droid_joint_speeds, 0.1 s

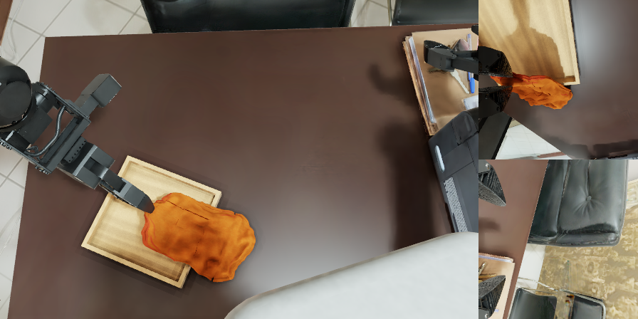R joints -22 -8 -12 -111 34 66 61, 595 -327 196, 77 24 -59, 30 -96 0, 92. L joints -80 59 -92 -90 88 77 -34, 318 221 109, -35 -54 -76, -40 -65 64, 10. Camera 146 64 831, 33 -1 -94, -4 -100 0

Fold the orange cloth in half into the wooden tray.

[0.00, 0.00, 0.00, 0.00, 0.00, 0.00, 0.00, 0.00, -0.37, 0.04, -0.44, 0.00, 0.06, -0.14, 0.00, 1.00]
